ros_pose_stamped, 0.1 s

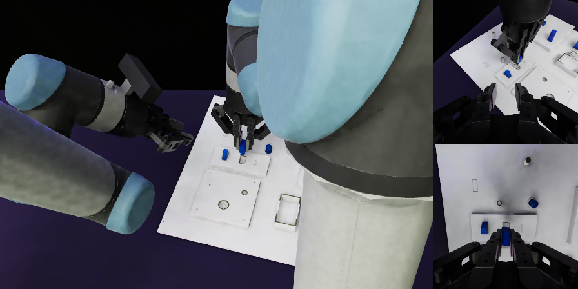R 478 -60 69, 0 0 -100, -26 -96 -1, 11. L 440 62 136, 35 -62 -71, -87 -49 0, 28. Camera -115 -3 713, 67 0 -74, -1 -100 0
right_pose: {position: {x: 0.4776, y: -0.0595, z: 0.0692}, orientation: {x: -0.991, y: 0.133, z: -0.001, w: 0.002}}
right_gripper: {position: 0.0109}
left_pose: {position: {x: 0.4402, y: 0.0618, z: 0.1358}, orientation: {x: 0.797, y: -0.467, z: 0.332, w: 0.192}}
left_gripper: {position: 0.0275}

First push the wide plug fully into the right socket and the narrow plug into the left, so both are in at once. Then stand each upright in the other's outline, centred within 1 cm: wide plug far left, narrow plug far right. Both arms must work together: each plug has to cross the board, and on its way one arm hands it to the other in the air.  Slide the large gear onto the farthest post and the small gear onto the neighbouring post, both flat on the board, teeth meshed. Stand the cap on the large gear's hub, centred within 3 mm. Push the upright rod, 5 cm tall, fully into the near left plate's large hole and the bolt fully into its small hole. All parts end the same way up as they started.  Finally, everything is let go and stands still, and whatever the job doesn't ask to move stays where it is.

right_pose: {position: {x: 0.4767, y: -0.0596, z: 0.0616}, orientation: {x: -0.991, y: 0.134, z: 0.002, w: 0.003}}
right_gripper: {position: 0.0005}
left_pose: {position: {x: 0.4402, y: 0.0617, z: 0.1360}, orientation: {x: 0.797, y: -0.467, z: 0.332, w: 0.192}}
left_gripper: {position: 0.0277}
